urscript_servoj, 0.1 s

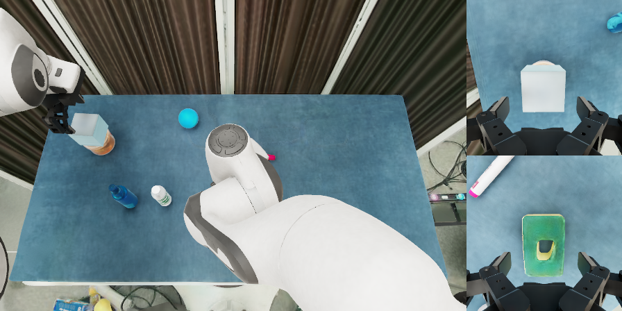R joints 27 15 7 -133 -4 147 35, 431 44 82, 0 -1 -100, -67 -74 1, 85. L joints 14 15 9 -115 -3 130 65, 549 481 180, -1 0 -100, -100 -7 1, 85. Camera 216 -4 877, 37 7 -93, 15 -99 -2
servoj([0.4713, 0.2577, 0.1263, -2.3225, -0.0768, 2.5739, 0.6044]) # right
rq_move(1) # right
servoj([0.2527, 0.2655, 0.1534, -2.0063, -0.0493, 2.2645, 1.1426]) # left
rq_move(0) # left

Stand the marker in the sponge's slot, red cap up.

servoj([0.4615, 0.2604, 0.1344, -2.3227, -0.0643, 2.5796, 0.5876]) # right
